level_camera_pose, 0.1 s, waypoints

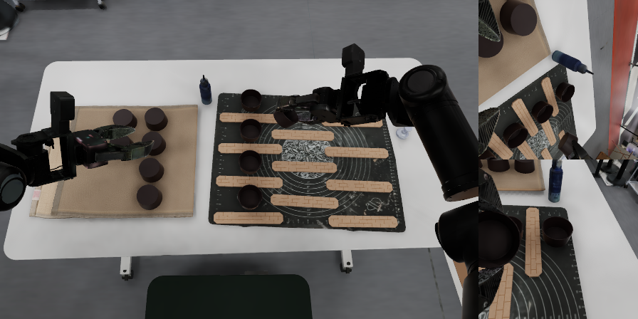R 138 747 433, -58 77 28, 79 61 -3, 61. L -209 730 356, 69 54 48, 71 -38 -58, 79. Camera 854, 2 93 38, 100 -2 0
R534687358442577528579561497061 L448683339569554548571462442079

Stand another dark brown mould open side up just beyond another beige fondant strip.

R542690364459584534591542506050 L438686341557568546577475441081
